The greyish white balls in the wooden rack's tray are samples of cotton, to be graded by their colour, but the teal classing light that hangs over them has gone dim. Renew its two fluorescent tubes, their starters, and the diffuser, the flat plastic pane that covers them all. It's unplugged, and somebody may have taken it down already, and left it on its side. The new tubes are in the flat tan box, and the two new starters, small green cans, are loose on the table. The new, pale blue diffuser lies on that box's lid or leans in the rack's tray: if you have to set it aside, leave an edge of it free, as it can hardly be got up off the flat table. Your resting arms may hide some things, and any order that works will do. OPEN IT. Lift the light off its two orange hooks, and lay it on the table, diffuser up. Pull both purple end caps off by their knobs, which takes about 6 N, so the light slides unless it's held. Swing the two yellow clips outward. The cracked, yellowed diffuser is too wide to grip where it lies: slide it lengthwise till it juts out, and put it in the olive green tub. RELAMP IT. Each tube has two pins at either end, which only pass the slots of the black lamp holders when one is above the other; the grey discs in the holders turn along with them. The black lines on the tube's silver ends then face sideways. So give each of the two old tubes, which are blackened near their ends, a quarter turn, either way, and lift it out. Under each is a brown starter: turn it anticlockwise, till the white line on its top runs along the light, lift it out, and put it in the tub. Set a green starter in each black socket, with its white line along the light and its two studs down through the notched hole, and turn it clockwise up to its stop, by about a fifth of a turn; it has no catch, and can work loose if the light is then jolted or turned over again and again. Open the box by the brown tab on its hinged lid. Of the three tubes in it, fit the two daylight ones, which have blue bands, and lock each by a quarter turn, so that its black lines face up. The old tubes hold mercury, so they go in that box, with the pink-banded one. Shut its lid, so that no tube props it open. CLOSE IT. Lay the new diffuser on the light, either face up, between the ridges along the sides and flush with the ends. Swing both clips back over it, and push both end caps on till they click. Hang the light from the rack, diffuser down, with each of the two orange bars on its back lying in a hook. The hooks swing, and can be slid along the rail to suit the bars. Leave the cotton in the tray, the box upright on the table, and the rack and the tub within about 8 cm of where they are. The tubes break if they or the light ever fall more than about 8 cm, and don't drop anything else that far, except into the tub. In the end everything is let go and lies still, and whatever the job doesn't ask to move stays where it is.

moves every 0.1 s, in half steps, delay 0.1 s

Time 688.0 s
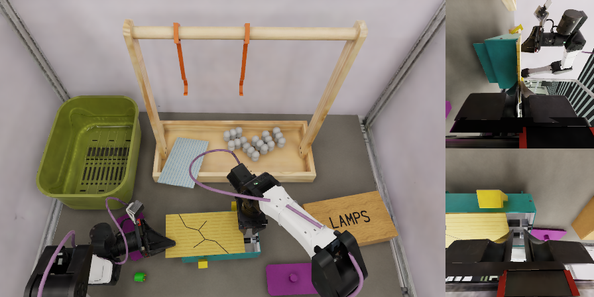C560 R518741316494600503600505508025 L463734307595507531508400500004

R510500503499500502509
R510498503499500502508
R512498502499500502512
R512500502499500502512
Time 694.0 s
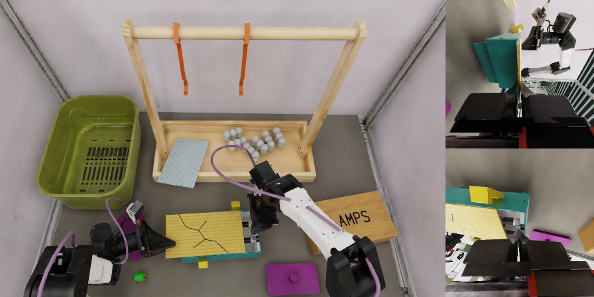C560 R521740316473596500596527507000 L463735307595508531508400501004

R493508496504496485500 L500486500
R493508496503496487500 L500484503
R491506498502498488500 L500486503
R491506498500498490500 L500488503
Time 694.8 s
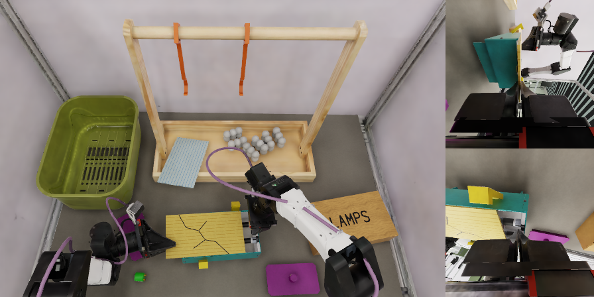C560 R521741316479598502597521509000 L463734307595509531508400502004

R503504503 L483490499
R505502504 L480490499
R507504504 L477490499
R512504505 L474490500
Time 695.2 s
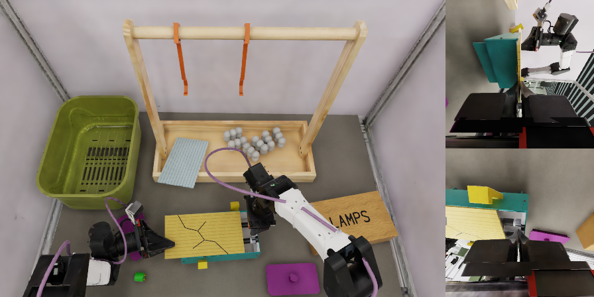C560 R520741315478598501597522509000 L462733306595509531508400503004

R516506506 L474490500
R522506505502500494500 L473488501
R528508507502500491500 L473486504506500499497
R533510507503500490500 L471484507508498499497
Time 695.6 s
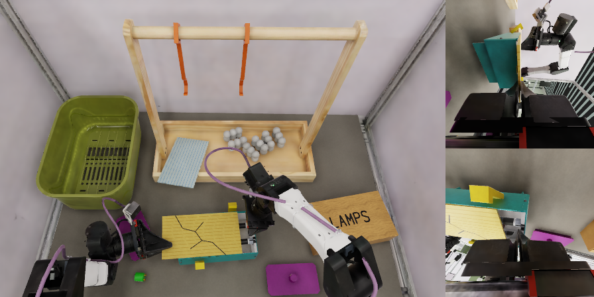C560 R518740315474597500596526508000 L461733306595509531508400504004

R536510509503500487500 L475486508510498500497
R539510509504498485500 L478486508510498500497
R543512507504498483500 L482488509511498499497
R545512509504498483500 L482488509511498499497
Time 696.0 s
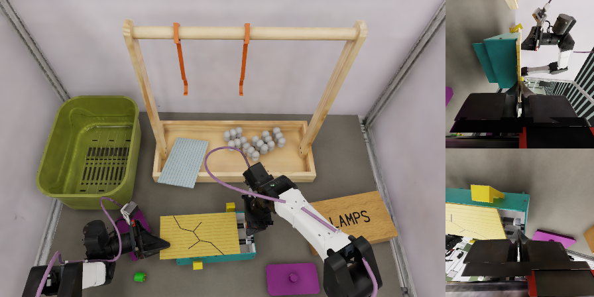C560 R517740315472596500596528508000 L460733306595509531508400505004

R545512509504498483500 L482488509511498499497
R545512509504498483500 L482488509511498499497
R545512509504498483500 L482490509511498499497
R545512509504498483500 L482490509511498499497
R545512509504498483500 L482490509511498499497
R545512509504498483500 L482488509511498499497
R545512509504498483500 L482488509511498499497
R545512509505498481500 L482490509511498499497
R545512509505498481500 L482490509511498499497
R545512509504498483500 L482490509511498499497
R545512509505498481500 L484490510511498499497
R545512509504498483500 L484488510511498499497
R545512509504498483500 L482488509511498499497
R545512509504498483500 L482490509511498499497
R545512509505498481500 L484490510511498499497
R545512509505498481500 L485488508511498499497
R500500500500500500500 L500500500500500500497
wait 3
R491474495497498503500
R478448489496496507500
R475446495498494524500
R473448501501492545500
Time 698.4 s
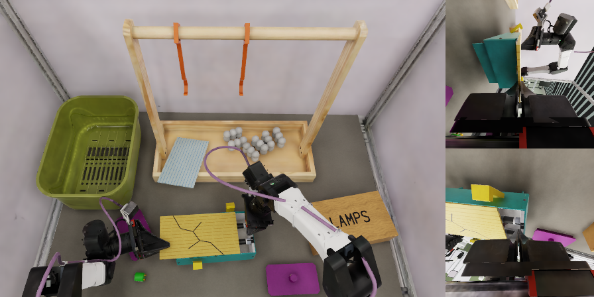C560 R517738315474597499596526507000 L459733306595509531508400505004

R473458501502492564500
R472456500501492577500
R470454499505490585500 L509496508510500498497
R460450501508488590500 L518492515518502497497
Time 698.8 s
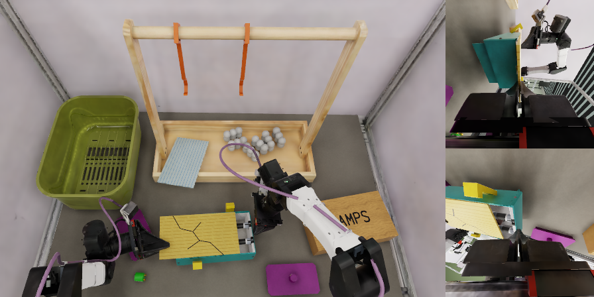C560 R523738315462593496593538503000 L459732306595509531508400506004

R462456499509490583500 L523496516518504497497
R464460499510492573500 L524496515521504499497
R464462499510492563500 L523494514521502499497
R463460501511492553500 L517494514518500500497
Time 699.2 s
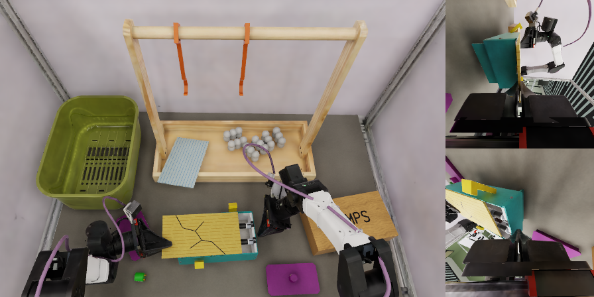C560 R526741314444582494582557498000 L461733307595507529506400505004

R458452504513492547500 L518498515517500498497
R454448506514490540500 L518500515516500500497
R453448503513490537500 L520504517514500499497
R456450503512492536500 L517502517513500500497
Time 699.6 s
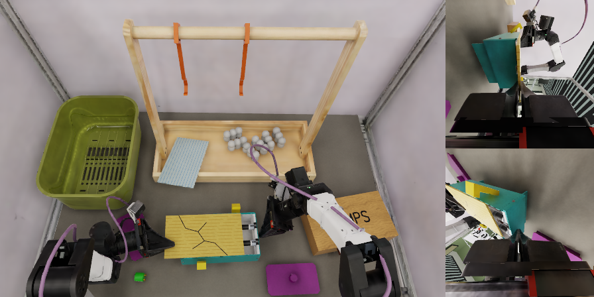C560 R526742314438578494579562498000 L463735307596505527505400503004

R456450503510492535500 L513506516510498500497
R456450503510492535500 L510510513509498502497
R456452503512492533500 L511512512509498502497
R459452502509494533500 L511512512509496502497
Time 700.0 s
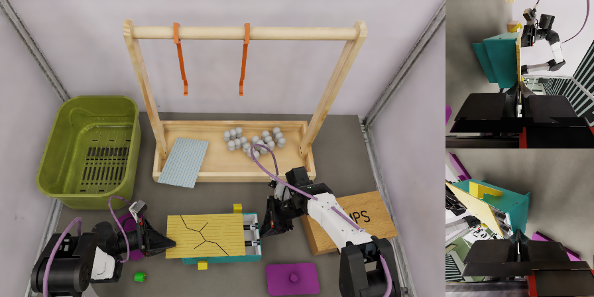C560 R526742314437578495578563500000 L464735307596505526504400503004

R460454501506496531500 L509508510509496502497
R460458498501496530500 L509506510509496502497
R461460496499496530500 L509504510509498502497
R461460496497496529500 L509504510510498503497
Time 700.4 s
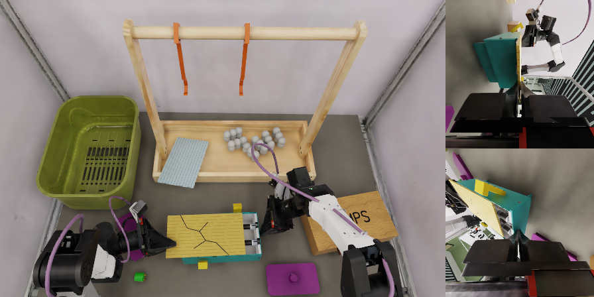C560 R526741315436577498577564504000 L464736307596504526504400504004

R460462495497496529500 L511504509509498502497
R461462494497496529500 L509504508509498502497
R461462494497496529500 L509504508509498502497
R462462492495496527500 L509502505507498504497
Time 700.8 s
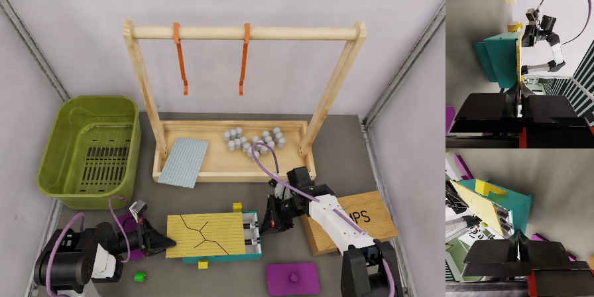C560 R526741316436577499577564504000 L464736308596504526504400503004

R461462491495496527500 L509502505506498502497
R462462489495496527500 L509502505506498502497
R462462489494496526500 L509502505506498502497
R462462489493496528500 L509502505506498502497
R462462489493496528500 L509502505506498502497
R462462489494496526500 L509502505506498502497
R462462489494496526500 L509502505506498502497
R462462489493496528500 L509502505506498502497
R500500500500500500500 L500500500500500500497
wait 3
R498500496
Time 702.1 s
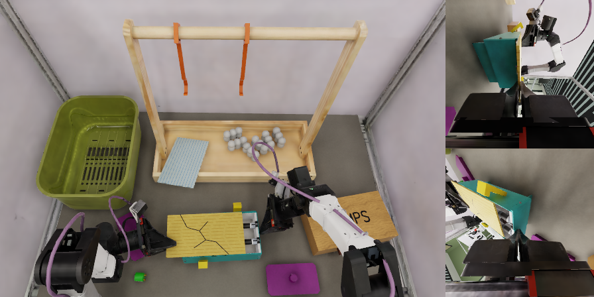C560 R526741316436577500577564505000 L464736308596504526504400502004

R498500496
R498500496
R506492489495498503500
R513482485491496505500
R508472484488496511500
R504462485486496517500
R500456490487496518500
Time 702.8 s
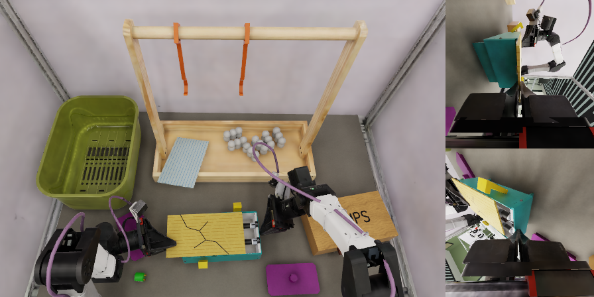C560 R526739315434575498575566504000 L464736308596504526504400502004

R498456493487496518500
R501464498489496517500
R505472504490498512500
R509484505491498508500
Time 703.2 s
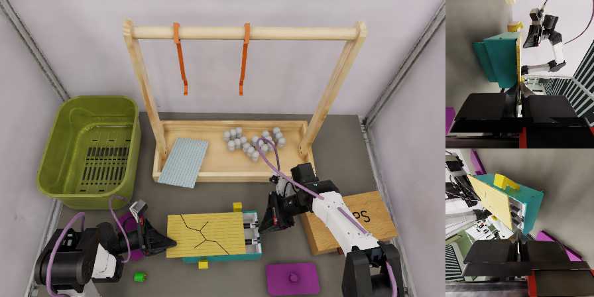C560 R525732315428569496569573504000 L464736308596504526504400502004

R510496500492498504500
R495506496492500501500
R481510497492502501500
R473512495492502501500
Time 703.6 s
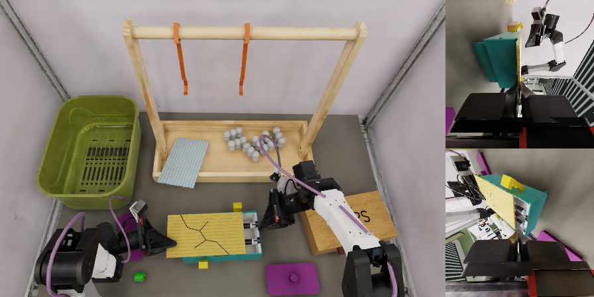C560 R525731316426567495567574505000 L464736308596504526504400502004

R468514492493502499500
R478516489491502498500
R485518487490502497500
R491516490491502498500
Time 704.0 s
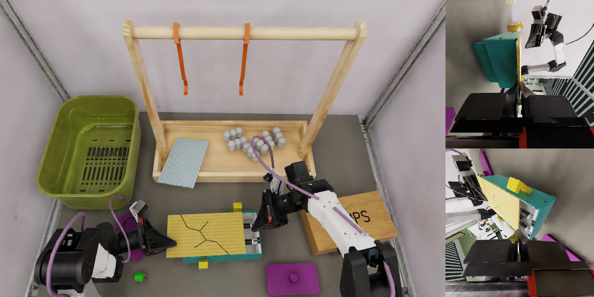C560 R520731316426567495566575505000 L464736308596504526504400502004

R492518488491502498500
R493518486493502496500
R497522487493502496500
R502524488493500496500
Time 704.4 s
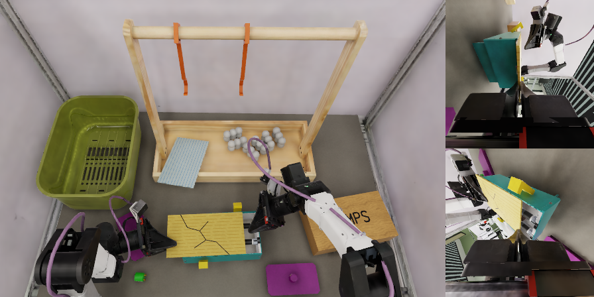C560 R517732315425566494566575505000 L464736308596504526504400502004

R505526491493500496500
R506524492493502496500
R506522492493502496500
R508520491491502495500
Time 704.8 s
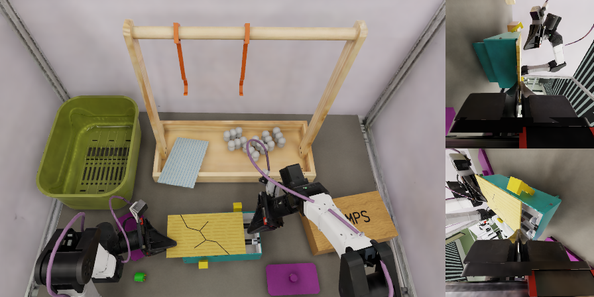C560 R517733314425566494566575505000 L464736308596504526504400502004

R506518492491500495500
R506516492491500495500
R506516492491500495500
R506516492491502495500
R506516492493502496500
R506512492493500496500
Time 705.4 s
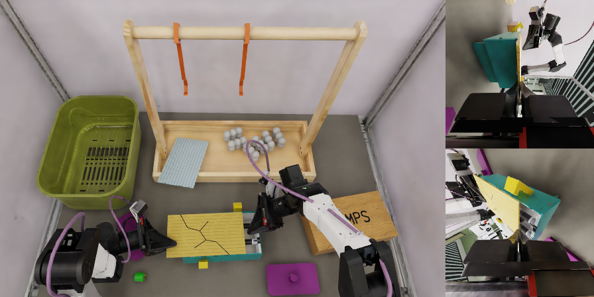C560 R517734314425566494566575504000 L464736308596504526504400502004

R507508495495500496500
R505506497
R504500501
R503498503
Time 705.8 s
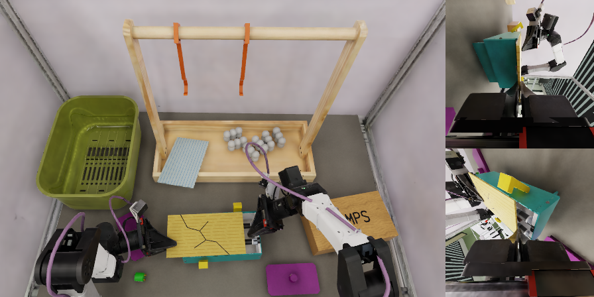C560 R517736313426567491567574501000 L464736308596504526504400502004

R502498504
R502498504
R502498504
R502498504
hold
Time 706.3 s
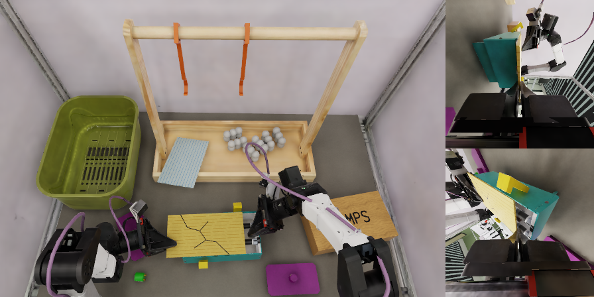C560 R517736313427567491567574501000 L464736308596504526504400502004

hold
R499496502
R499496502
R497500503
R498502506500500500500
R498506506
R498508509
R492512506497498500500
R486516507
R484520507496496499500
R481518507496494499500
R477514509497492500500
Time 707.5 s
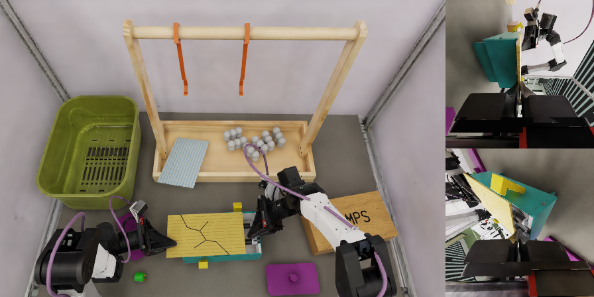C560 R517738312427568488568573500000 L464736308596504526504400502004

R477512509497492500500
R482508506
R487506503
R492502501
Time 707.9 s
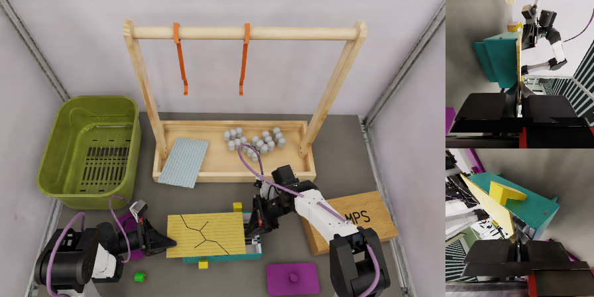C560 R515740313428568486569573500000 L464736308596504526504400502004

R493502502
R490498509504500508500
R487494515507502516500
R487494515508504522500
R487494510507506526500
R490494500504506527500
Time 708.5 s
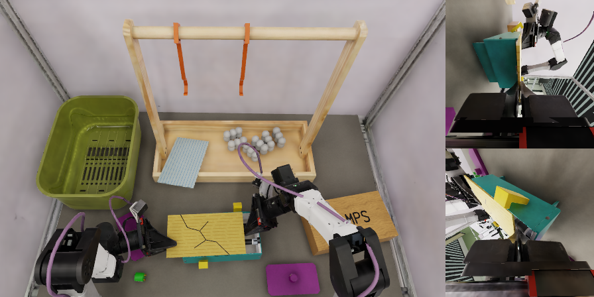C560 R514740315425566488566575503000 L464736308596504526504400502004

R492492501504506527500
R492492504506506524500
R492490504506506524500
R493490502506506524500
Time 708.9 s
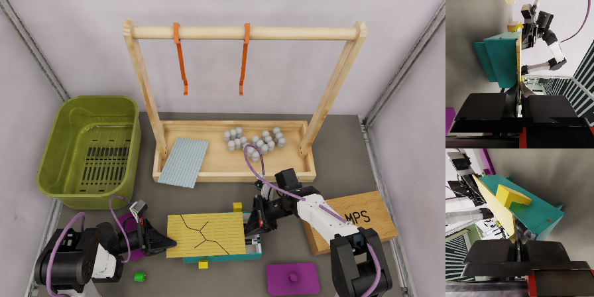C560 R513740314419558490558581502000 L464736308596504526504400502004

R494490501504506524500
R494488498501504524500
R494488498499504523500
R494486498499502523500
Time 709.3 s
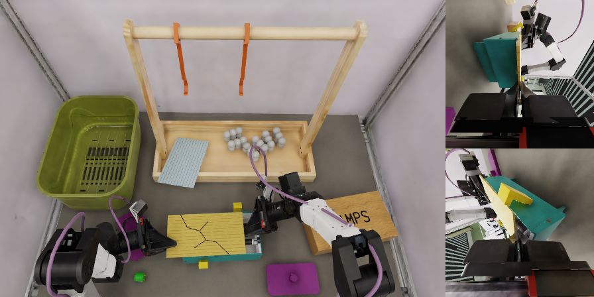C560 R513740314414551493551586503000 L464736308596504526504400502004

R494486498498502524500
R494484498498502527500
R494482498499502530500
R493480499496500533500
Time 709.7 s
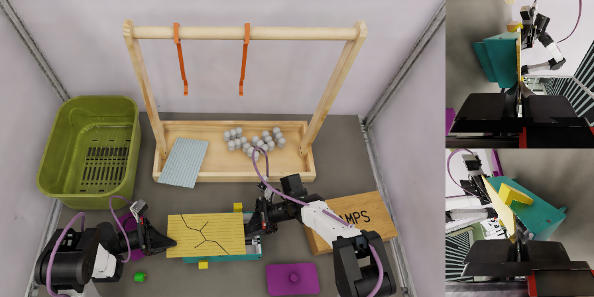C560 R513740314413549494549587503000 L464736308597504526504400501004

R492478501495500535500
R493480499492500535500 L500504497
R495482496491500536500 L500504497
R494482498492500535500 L501504496
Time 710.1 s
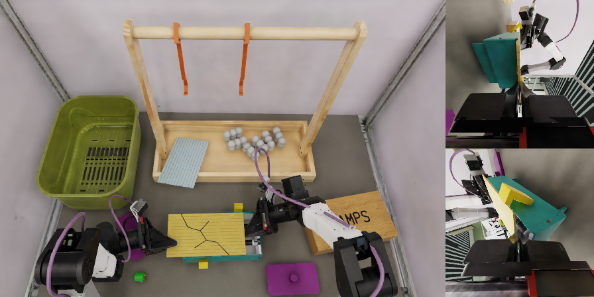C560 R513740314412547496547588504000 L464736308597503525504400499004

R494482498490500534500 L500506497493500499497
R494482498489498532500 L498506496493500499497
R493482499490498531500 L498508496492500501497
R493482499490498531500 L499508494492500501497
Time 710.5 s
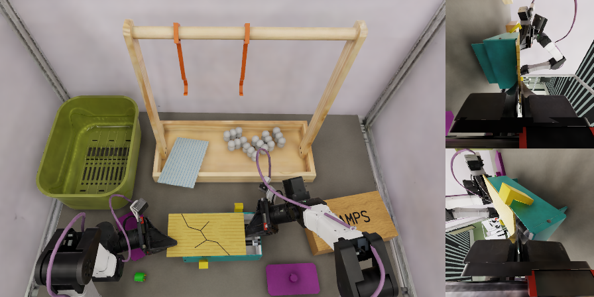C560 R514740314411546496546589504000 L464735308597503525504400498004

R493482499490498531500 L499508494492500501497
R493482499490498531500 L498508496493498499497
R493482499490498531500 L498508496493500499497
R493482499490498531500 L499508494493500499497
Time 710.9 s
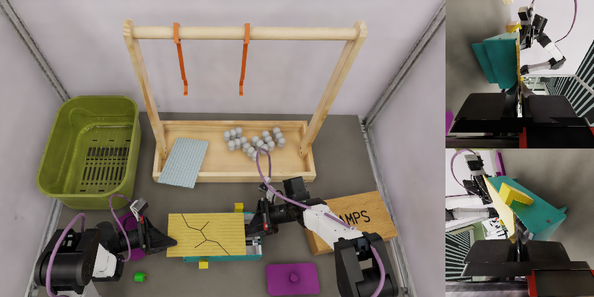C560 R514740314411546496546589504000 L464735308597503525504400498004

R493482499490498531500 L499508494493500499497
R493482499490498531500 L498508496493500499497
R493482499490498531500 L498508496493500499497
R493482499490498531500 L498508496493500499497
R493482499490498531500 L498508496494498501497
R493482499490498531500 L498508496494498501497
R493482499490498531500 L498508496494498501497
R493482499490498531500 L499506494493500499497
R493482499490498531500 L499506494493500499497
R493482499490498531500 L499506494493500499497
R493482499490498531500 L498506496494500501497
R493482499490498531500 L498506496494500501497
R493482499490498531500 L498506496494500501497
R493482499490498531500 L500506497493500499497
R493482499490498531500 L500506497493500499497
R493482499490498531500 L500506497493500499497
R493482499490498531500 L500506497
R494484498490498531500 L500506497
R493482499490498531500 L500506497
R494484498489498529500 L500506497
R493482499489498529500 L500506497
R493484499490498531500 L500506497
R494484498489498529500 L500506497
R494484498489498529500 L500506497
R493484499490498528500 L500506497
R493484499490498528500 L500506497
R493484496490498528500 L500506497
R493484496490498528500 L500506497
R494484498490498528500 L500506497
R494484498490498528500 L500506497
R491484498490498528500 L500506497
R493484496490498528500 L500506497
R494484498490498528500 L500506497
R493484496490498528500 L500506497
R493484496490498528500 L500506497
R493484496490498528500 L500506497
R493484496490498528500 L500504497
R493484496490498528500 L500504497
R493484496490498528500 L500504497
R493484496490498528500 L500504497
R493484496490498528500 L501506496
R493484496490498528500 L501504496
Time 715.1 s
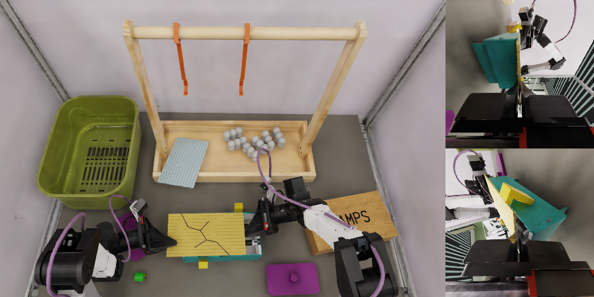C560 R514739314411545496545589504000 L464736308597503526504400499004

R493484496490498528500 L500504497
R493484496490498528500 L501504496
R493484496490498528500 L501504496
R493484496490498528500 L501504496
R493484496490498528500 L501504496
R493484496490498528500 L501504496
R493484496490498528500 L501504496
R493484496490498528500 L501504496
R493484496490498528500 L501504496
R493484496490498528500 L501504496
R493484496490498528500 L501504496
R493484496490498528500 L501504496
R493484496490498528500 L501504496
R493484496490498528500 L501504496
R493484496490498528500 L501504496
R493484496490498528500 L501504496
R493484496490498528500 L501504496
R493484496490498528500 L501504496
R493484496490498528500 L501504496
R493484496490498528500 L501504496
R493484496491498526500 L501504496
R493484496491498526500 L501504496
R493486496491496526500 L501504496
R493484496491496526500 L501504496
R493484496491498526500 L501504496
R493486496491498526500 L501504496
R493486496491498526500 L501504496
R493486496491496526500 L501504496
R493484496491496526500 L501504496
R493484496491498526500 L501504496
R493486496491498526500 L501504496
R493486496491498526500 L500504497
R493486496491498526500 L500504497
R493486496490498525500 L500504497
R493486496490496525500 L501504496
R493486496491496526500 L501504496
R493486496491496526500 L501504496
R493486496490498525500 L500504497
R493486496490498525500 L500504497
R493486496490498525500 L500504497
R493486496490498525500 L500502497
R493486496490498525500 L500502497
R493486496490498525500 L500502497
R493486496490498525500 L500502497
R493486496490498525500 L500502497
R493486496490498525500 L500502497
R493486496490498525500 L500504497
R493486496490498525500 L500504497
R493486496490496525500 L500502497
R493486496490496525500 L500502497
R493486496490498525500
R493486496490498525500
R493486496490498525500
R493486496490496525500
R493486496490498525500
R493486496490498525500 L501502496
R493486496490498525500
R493486496490498525500
R493486496490496525500
R492488494489496522500
R491490492489496519500
R491490492490496518500
R488488493490496518500
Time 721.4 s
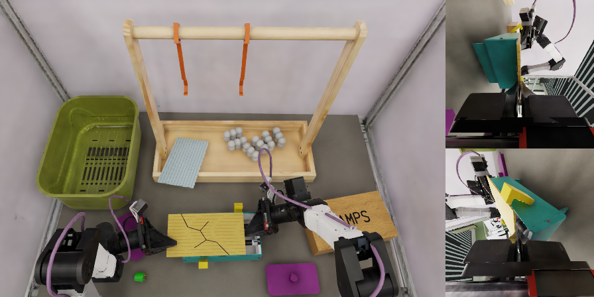C560 R514739314410544497544590504000 L464736308596504527504400500004

R488488493490496518500 L501502498497500500514
R489488494490496518500 L501502498497500500512
R491488495490496518500 L501502498500500500511
R491488495490496518500 L500492503513502500500
R489488494490496518500 L500492503514502502500
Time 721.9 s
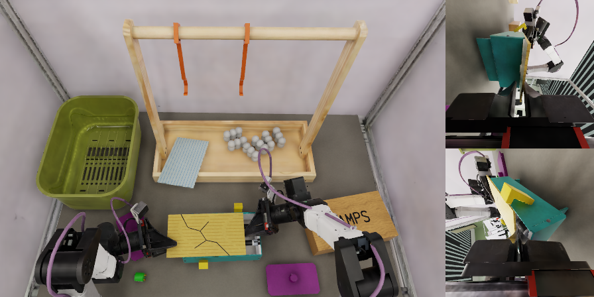C560 R514739314410544496544590504000 L464738307596505526503400508017

R489488494489498517500 L500490503514502502500
R491488495489498517500 L502490504514502502512
R491488495489498517500 L501490506517500501512
R491488495489498517500 L501488506517500501508
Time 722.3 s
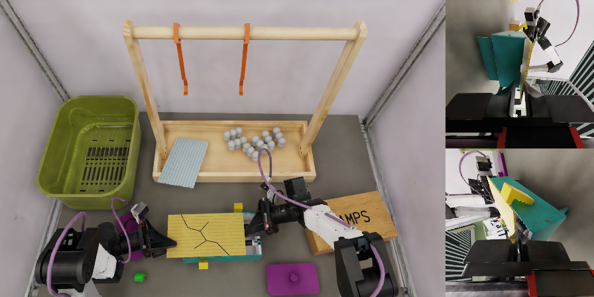C560 R514739314410544496544590504000 L464738307596506526503401511024

R491488495490498518500 L501484508523500501500
R491488495490498518500 L501484508523500501500
R491490495490496518500 L499486507522500502500
R489490494492496516500 L501488506517500501512
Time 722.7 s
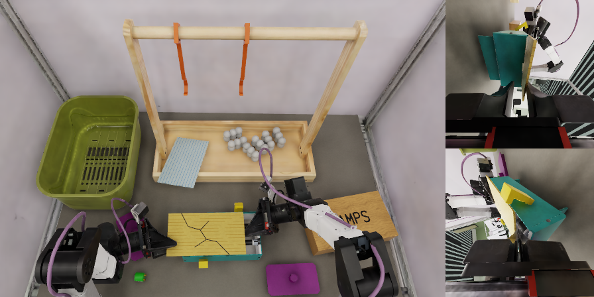C560 R514739314410543497543590503000 L464738307596505526503400508029

R489490494493496515500 L501490506513500500512
R494494495495498509500 L501490506510500500509
R497496495 L501492506506500499500
R497498495 L499494504
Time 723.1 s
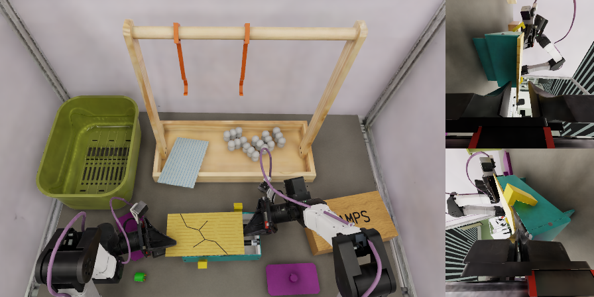C560 R513738314407537494537593500000 L464737307596505526504400504040

R499500494 L499494504
R499500494 L499496504
R499502494 L500496503
R501500496
